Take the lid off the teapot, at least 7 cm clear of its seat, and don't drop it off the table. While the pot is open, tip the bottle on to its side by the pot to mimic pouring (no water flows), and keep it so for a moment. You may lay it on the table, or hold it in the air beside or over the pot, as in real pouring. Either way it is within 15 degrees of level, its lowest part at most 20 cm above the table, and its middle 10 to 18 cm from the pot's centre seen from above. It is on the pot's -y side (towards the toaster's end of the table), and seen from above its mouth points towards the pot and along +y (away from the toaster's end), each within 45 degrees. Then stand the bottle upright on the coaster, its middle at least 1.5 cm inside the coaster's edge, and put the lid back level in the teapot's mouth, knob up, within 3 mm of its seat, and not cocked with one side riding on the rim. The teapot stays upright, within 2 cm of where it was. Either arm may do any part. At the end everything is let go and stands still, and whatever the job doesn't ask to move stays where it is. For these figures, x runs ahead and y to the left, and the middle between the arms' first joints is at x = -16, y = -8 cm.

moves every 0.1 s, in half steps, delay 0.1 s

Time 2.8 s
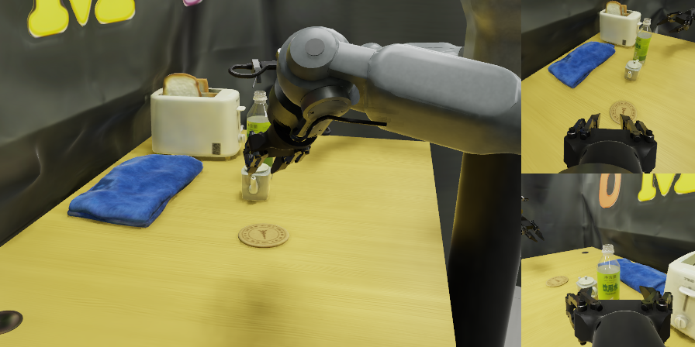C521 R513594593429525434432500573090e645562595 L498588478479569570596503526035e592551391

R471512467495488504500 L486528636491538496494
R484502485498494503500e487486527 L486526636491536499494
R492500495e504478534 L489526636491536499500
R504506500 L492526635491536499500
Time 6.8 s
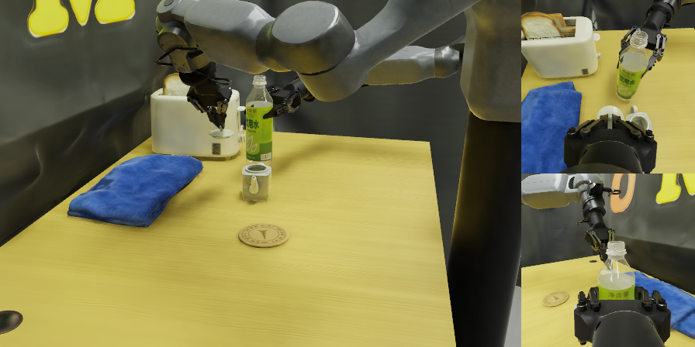C521 R495591574432522430428500569061e633563599 L476591554516580558596501472009e522535445

L484488506
L493492503e491484499
L499496502e493488496
L497498498
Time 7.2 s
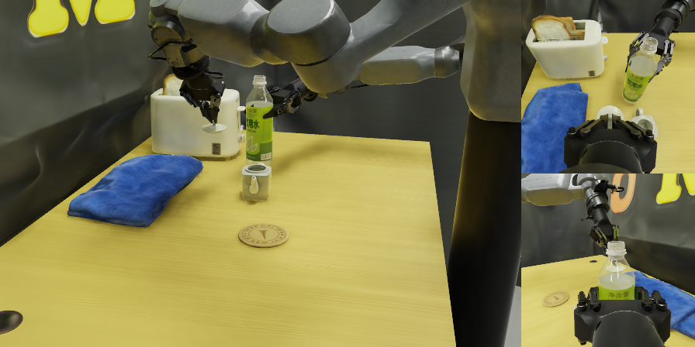C521 R495591574432522430428500569061e633563599 L474590555515580558597501474009e520533446

hold
hold
hold
hold
hold
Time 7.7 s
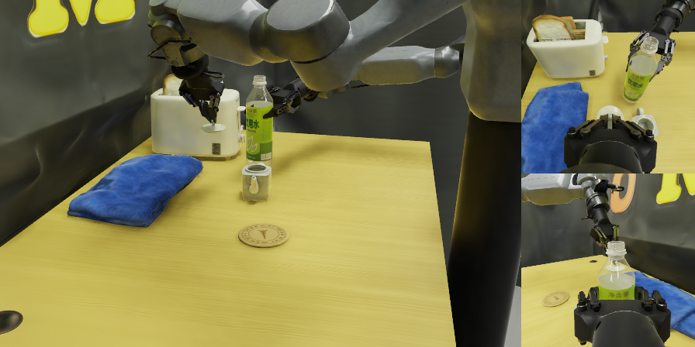C521 R495591574432522430428500569061e634563599 L474590555515580558597501474009e520532446

hold
R499498502506504502490
R497498505512506503490
R496498502523510505490
R493498503532512506490
R497496498541510507490
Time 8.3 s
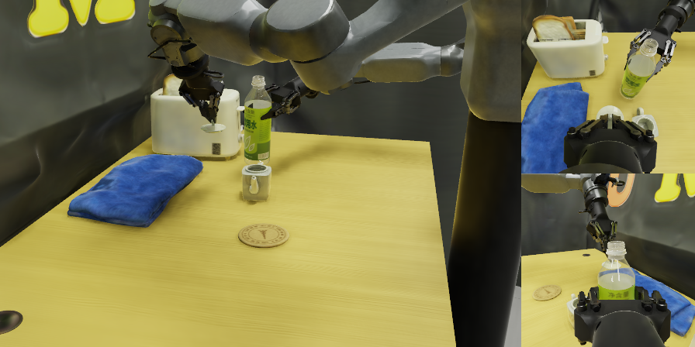C521 R493591575427530439433487573061e638562599 L474589555515580558597501474009e520532446

R497498498550508508490
R498502492553506510490
R498506489553504510490
R499512490553502510490
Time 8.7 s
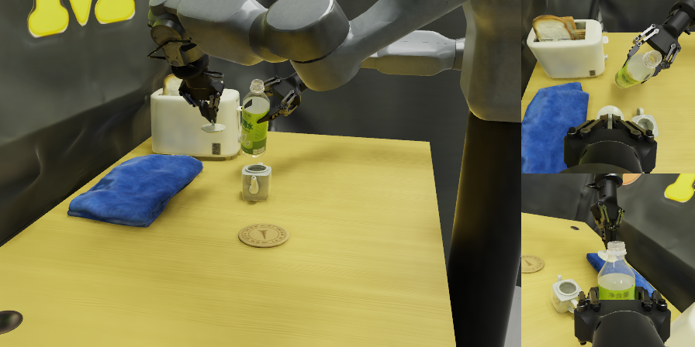C521 R492592576421545458440456567061e644560599 L474589555515580558597501474009e520532446

R497512493553502510490e515502488
R497514493553502510490e511510479
R493512488550502511490
R496514488550500511490
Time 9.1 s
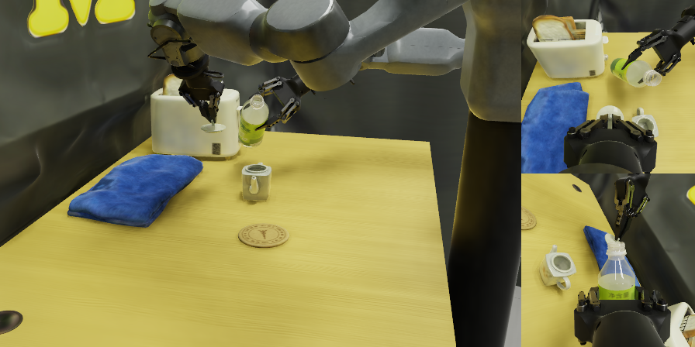C521 R491595578417552481446429544061e647560596 L474589555515580558597501474009e520532446

R495516490550500511490e506516466
R495518492551500509490e505524451
R496518488547502509490
R496514488540500509490
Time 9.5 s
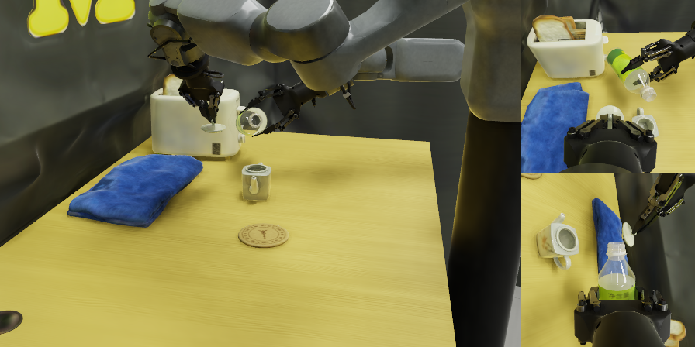C521 R490598579413549502452414514061e648563591 L474589555515580558597501474009e520532446

R496516488533498507490e505520451
R497514493526500505490e507524438
R500512493512502503490
R500506496
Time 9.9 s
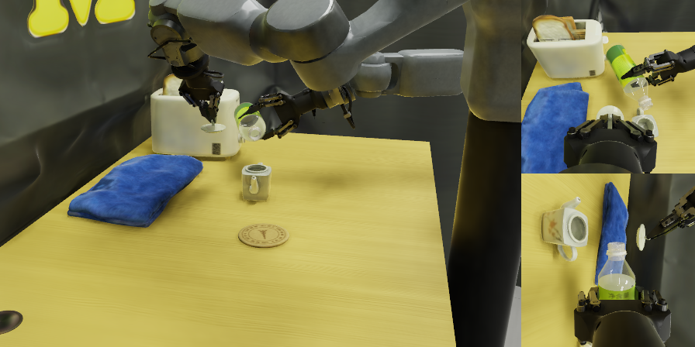C521 R489600577411544511455411497061e648566584 L474589555515580558597501474009e520532446

R499504497e502506482
Re501506484
hold
hold
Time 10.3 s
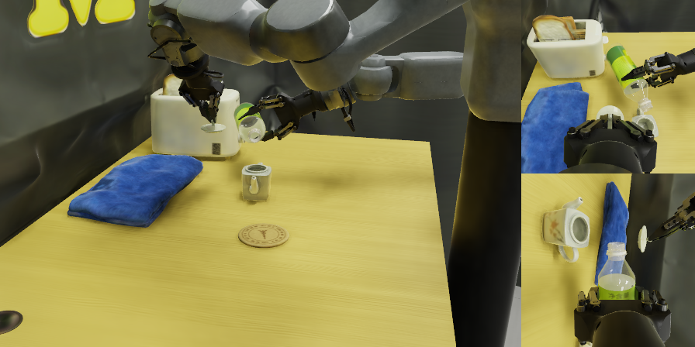C521 R489600577411544511455411497061e649567582 L474589555515580558597501474009e520532446

hold
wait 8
R503494495493500496490
R506490487487498494490
R506474475477494492490e500514460
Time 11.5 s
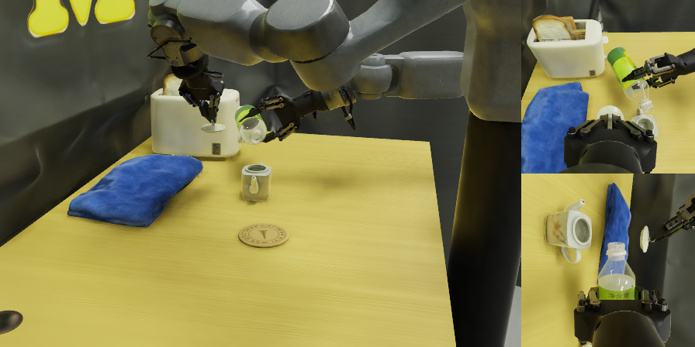C521 R490600576412547508453412500061e648567580 L474589555515580558597501474009e520532446

R511468469468494487490e493518452
R513456465457496482490
R514450457454492480490
R512442460453490481490
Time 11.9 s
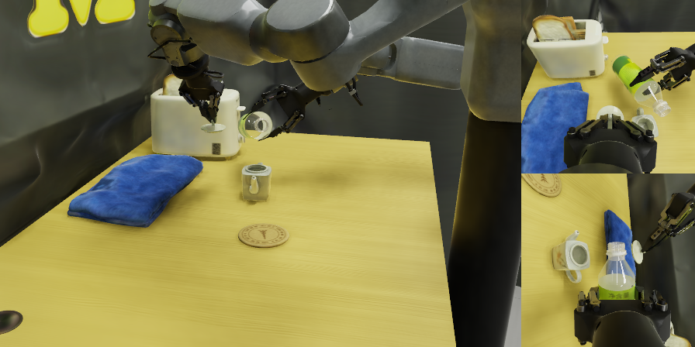C521 R494595567420559487440423521061e645570576 L474589555515580558597501474009e520532446

R511444457451490480490
R511446457451490480490
R512448455453490481490
R515454450452490479490
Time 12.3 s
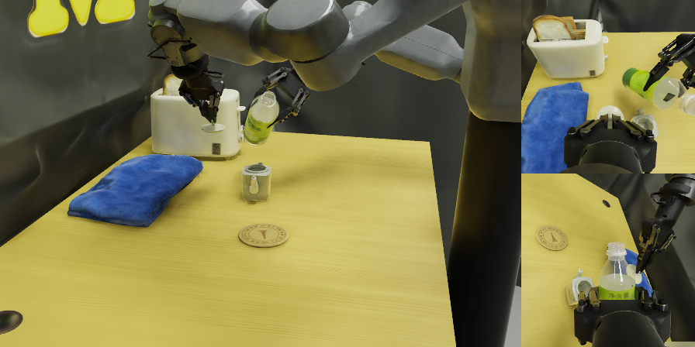C521 R498586556432561459426445540061e636571578 L474589555515580558597501474009e520532446

R515454443452488479490e464494541
R518456431450486482490e475490546
R527468429454484480490
R531480404453480481490
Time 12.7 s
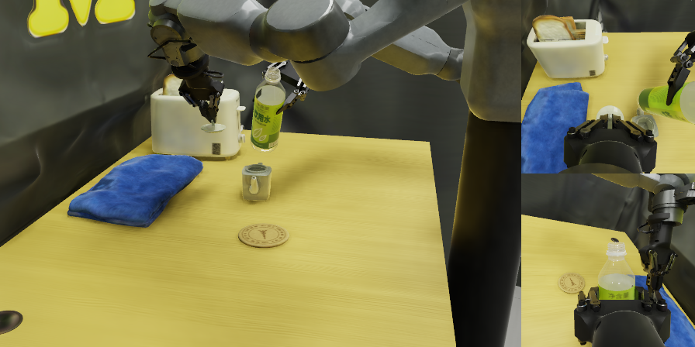C521 R503578542446550432416474547061e629571582 L474589555515580558597501474009e520532446

R525482383451476487490e487504491
R513508368457474489490e478502498
R502538375469474489490
R485552379477476492490
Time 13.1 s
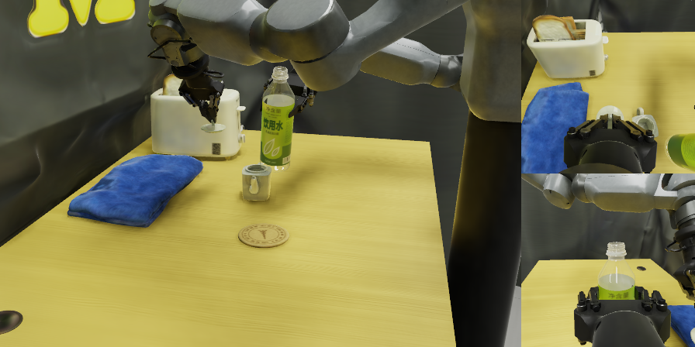C521 R505579518462531413408493538061e623573578 L474589555515580558597501474009e520532446

R474558381480478494490
R475560406486482496490e435504475
R481560426491486496490e445500481
R491552463495492497490
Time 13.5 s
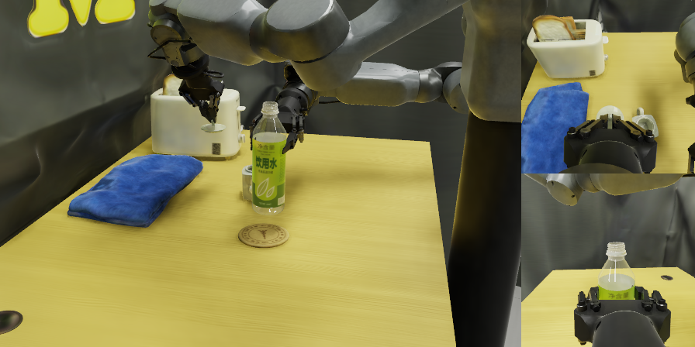C521 R501591499474523406404499526061e614574573 L474589555515580558597501474009e520532446

R498542484
R499528497
R501520498
R500508496
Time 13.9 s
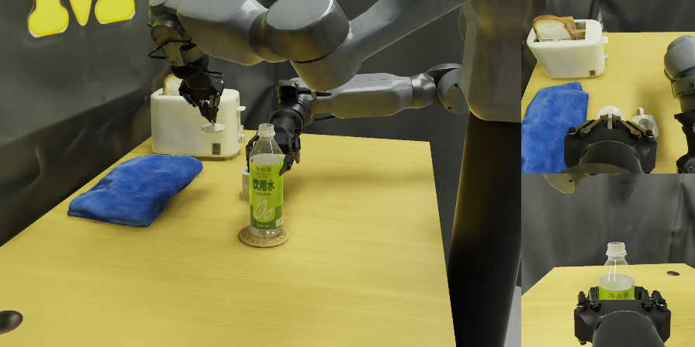C521 R500598498475522406403500525061e611574571 L474589555515580558597501474009e520532446

R502504497
R502504497
R504504498
R504504498
R503504499
R503504499
R503504499
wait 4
R503502499500500500524
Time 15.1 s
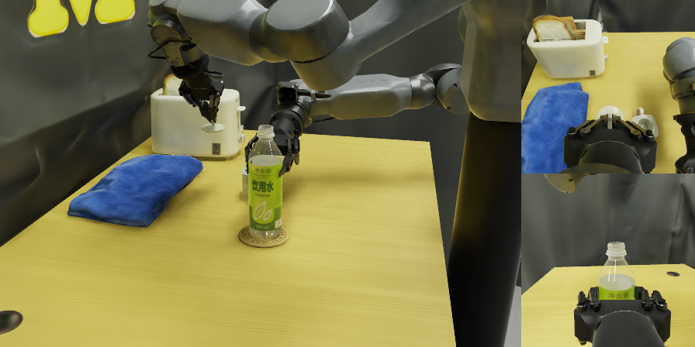C521 R500598497475521405403500525061e611574571 L474589555515580558597501474009e520532446

R503502499500500500524
R500500500500500500518
R494490501499500502505
R494490501
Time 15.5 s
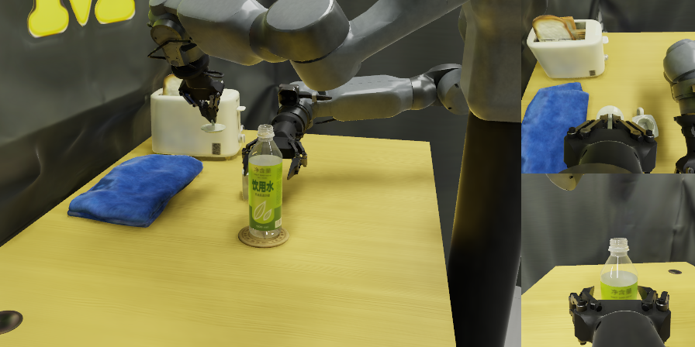C521 R501599497476522405403500525083e611574571 L474589555515580558597501474009e520532446

R496494502
R496496502
R503492518
R508490536
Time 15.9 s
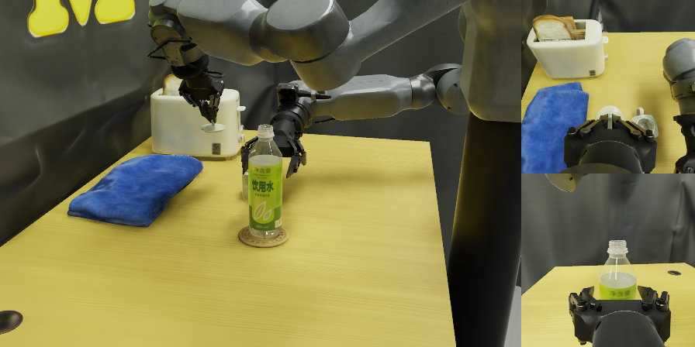C521 R501598498476521405403500524083e611574573 L474589555515580558597501474009e520532445

R519488570 L517508499502506501492
R530484590 L534516496501510503492
R571486582 L570532491501516503492e513514465
R611490560 L594540487501522503492e518520457
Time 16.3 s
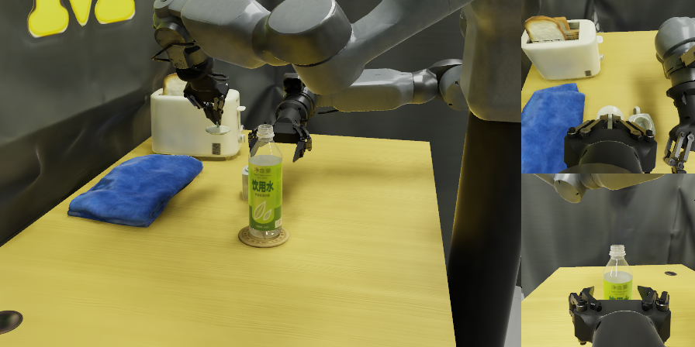C521 R507593512475520405403499525083e619573578 L480592554517580558595503468009e522534442

R625498531 L603550483498522499492
R614502519e613472535 L599554487498518496492
R583500508e582472536 L559554493499510497492
R559506507 L524552496
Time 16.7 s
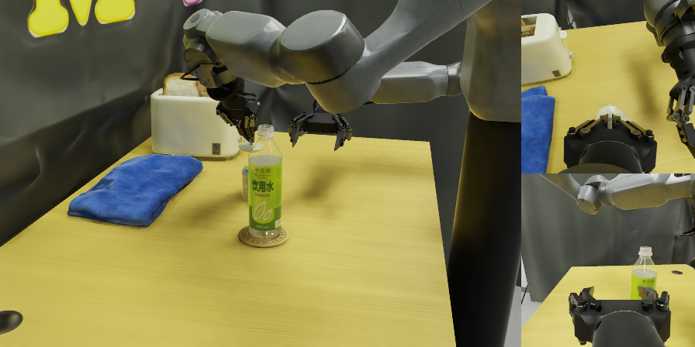C521 R528592517475521405403500525083e636570583 L497602551525580555590502457009e525538437

R529502502 L502540497
R508502503 L501532498
Re501492517 L500518500
Re501492517 L501510498
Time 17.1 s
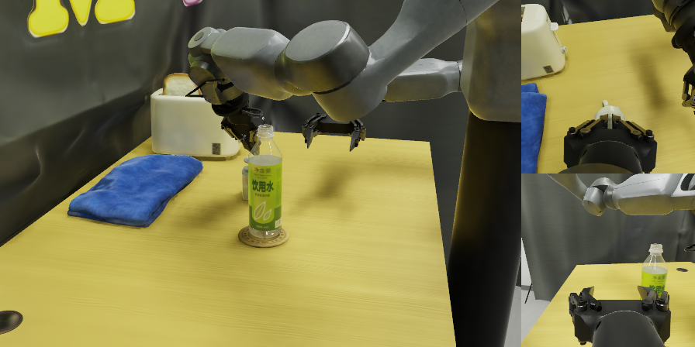C521 R531592517475521405403500525083e641567586 L498607551525580555590502457009e527541437

R503504502 L500504500
L500504500
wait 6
L501504498
L502506497
L501508498
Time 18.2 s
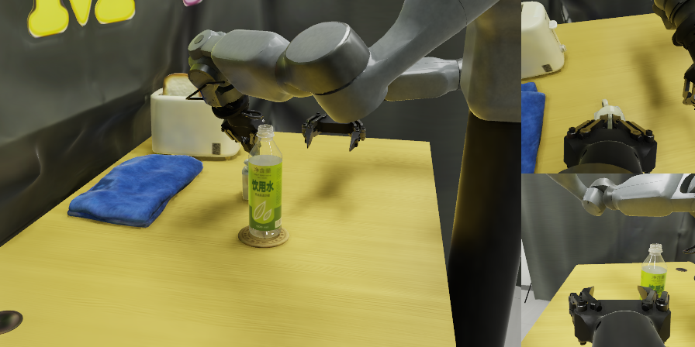C521 R532592517476521405403500525083e642567588 L498608551525580555590501457009e527541437

L499508497
L499510497
L498510499
L498508499
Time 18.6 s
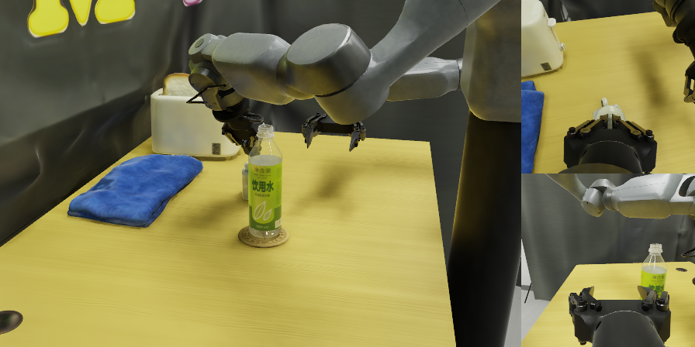C521 R532592517476521405403500525083e642567588 L498610551525580555590501457009e527541437

L500506500
L500504500
hold
hold
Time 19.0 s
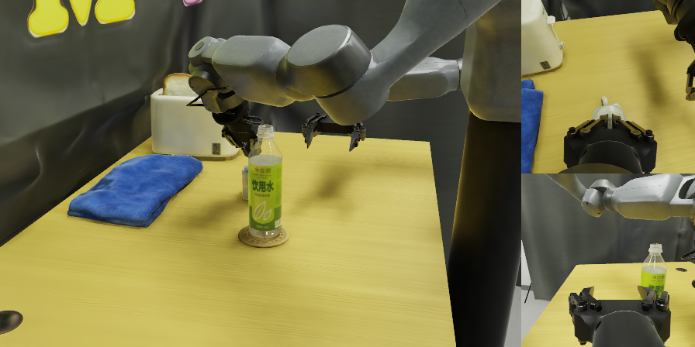C521 R532592517476521405403500525083e642567588 L498611551525580555590501457009e528542438

hold
L500500500498500499519
L500500500498500499519
L498500499500500500515
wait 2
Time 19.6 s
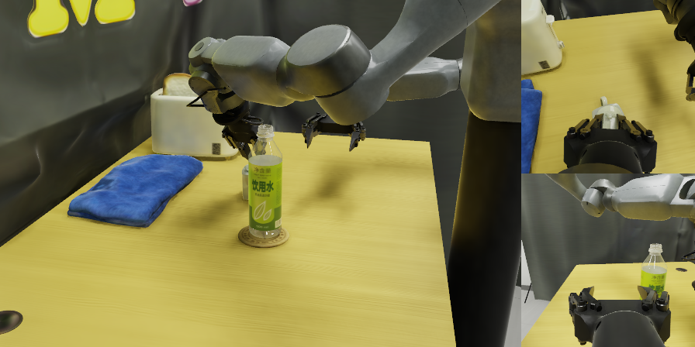C521 R532592517476521405403500525083e642567588 L498611551525580554590501457027e528542438

hold
hold
L497482493500500500507
L494464487500500500506
L489436481500500500516
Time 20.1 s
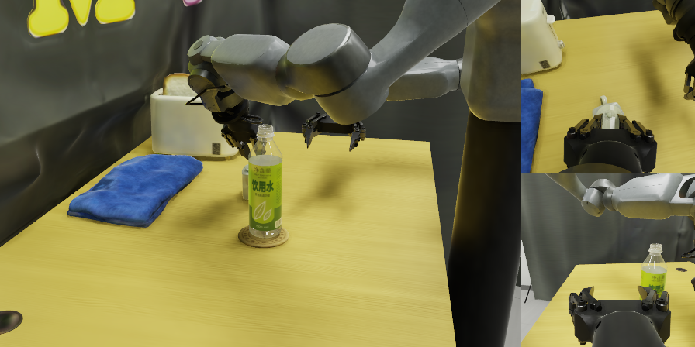C521 R532592517476521405403500525083e642567588 L497608549525580554590501457032e527540436

L487420475502500501513
L489432481502500501514
L494454487500502500507
L500478496
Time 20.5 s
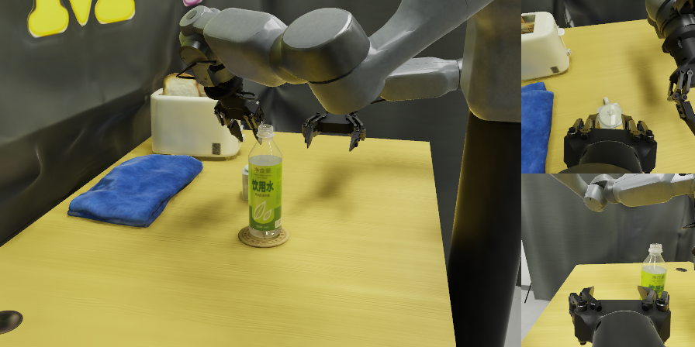C521 R532592517476521405403500525083e642567588 L495597545525580554590501457047e525536432

L498492499
hold
hold
hold
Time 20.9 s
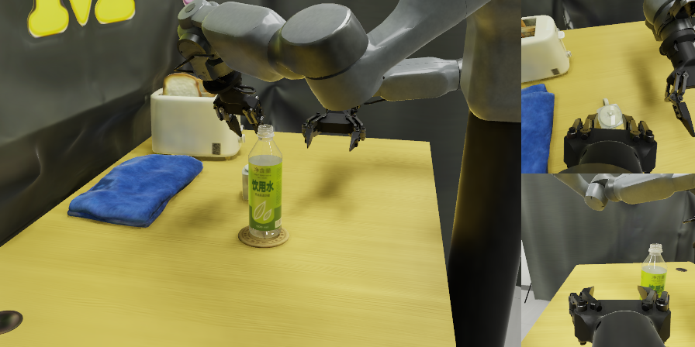C521 R532592517476521405403500525083e642567588 L495595544525580554590501457049e524535432

hold
hold
hold
hold
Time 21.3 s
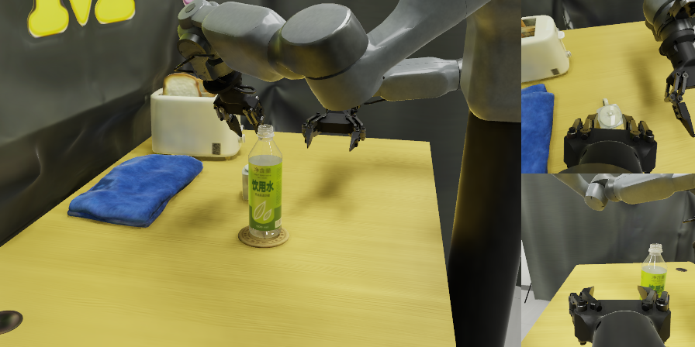C521 R532592517476521405403500525083e642567588 L495595544525580554590501457049e524535432

hold
hold
hold
hold
